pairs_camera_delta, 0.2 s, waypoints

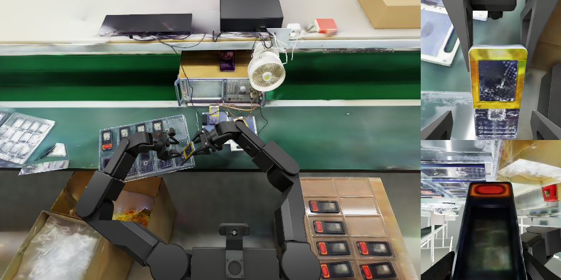R -77 38 1141, -84 46 29, 24 80 -55, 53. L -142 38 1123, 76 20 62, 25 79 -56, 64. Camera 1860, -3 -56 -83

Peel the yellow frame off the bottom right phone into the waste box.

R: position x=+0 y=-1 z=+0 rotation rx=+0.0 ry=+0.2 rz=+0.2 grip=-12 | L: position x=+7 y=+3 z=-1 rotation rx=+0.3 ry=+0.7 rz=+1.2 grip=+1
